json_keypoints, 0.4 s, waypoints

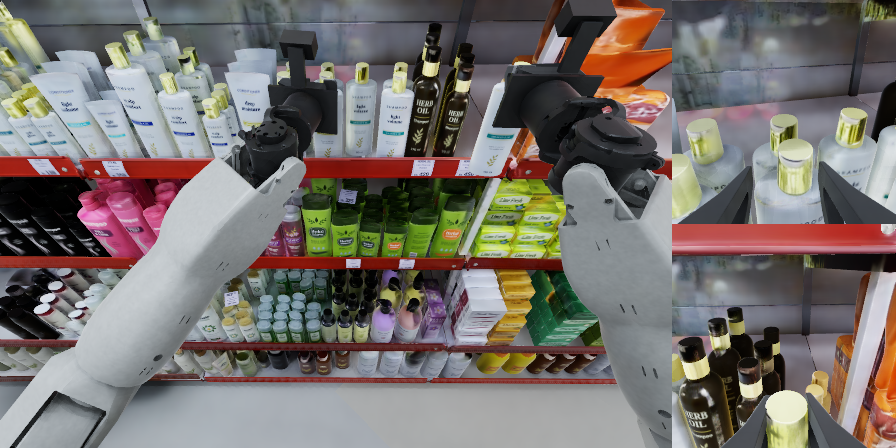R 628 -179 848, 100 -1 -1, -1 -100 -1, 21. L 698 104 800, 98 -21 -1, -21 -98 0, 41. Base. Camera 157 62 1042, 68 2 -73, 2 -100 -1
{"right": {"points": [508.4, -177.8, 848.7, 628.5, -158.0, 847.9, 628.2, -199.5, 847.5]}, "left": {"points": [581.0, 129.5, 801.4, 691.8, 74.5, 799.7, 704.7, 133.6, 799.7]}, "base": [0.0, 0.0, 0.000]}

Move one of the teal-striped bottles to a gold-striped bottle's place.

{"right": {"points": [508.5, -177.9, 848.8, 628.5, -163.4, 848.0, 628.4, -193.8, 847.6]}, "left": {"points": [601.1, 126.2, 803.5, 712.2, 72.2, 802.0, 724.6, 129.8, 802.0]}, "base": [0.0, 0.0, 0.001]}
